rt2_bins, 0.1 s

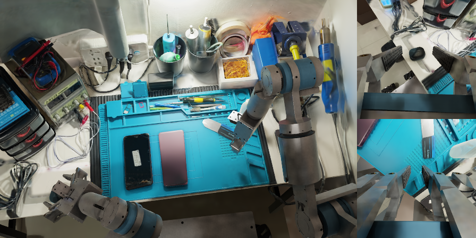R 403 -171 57, 2 1 -100, 73 -68 0, 28. L 325 330 67, 37 53 -76, 82 -57 0, 74. Camera 59 39 1000, 42 -5 -90, -11 -99 0

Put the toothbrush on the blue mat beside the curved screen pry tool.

0 141 139 128 128 127 146 179 128 128 128 128 128 128 48
